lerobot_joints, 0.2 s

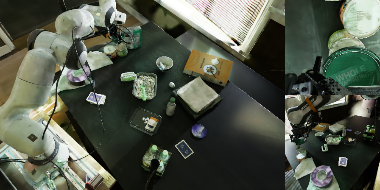R joints 13 53 11 -68 -11 127 39, 740 283 165, 11 5 -99, 19 98 7, 84. Camera 82 -510 1086, 40 34 -85, 64 -76 0
{"j1.pos": 13.3, "j2.pos": 53.4, "j3.pos": 11.4, "j4.pos": -67.5, "j5.pos": -11.2, "j6.pos": 126.8, "j7.pos": 38.6, "grip.pos": 96}

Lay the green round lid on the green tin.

{"j1.pos": 14.4, "j2.pos": 56.4, "j3.pos": 11.3, "j4.pos": -61.6, "j5.pos": -11.2, "j6.pos": 123.7, "j7.pos": 38.5, "grip.pos": 84}
